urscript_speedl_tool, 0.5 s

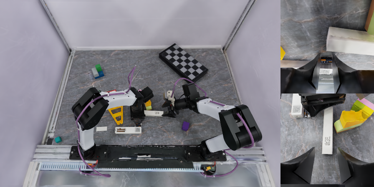R 105 881 383, -89 45 3, 4 1 100, 49. L -38 939 346, 0 100 3, 100 0 7, 24. Camera 953, -2 87 49, 100 3 0

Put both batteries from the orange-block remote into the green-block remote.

speedl(in_tool([0.000, 0.000, 0.000, 0.00, 0.00, 0.00]), a=5) # right
rq_move(103) # right
speedl(in_tool([0.002, 0.000, 0.000, 0.00, 0.00, 0.00]), a=5) # left
rq_move(171) # left
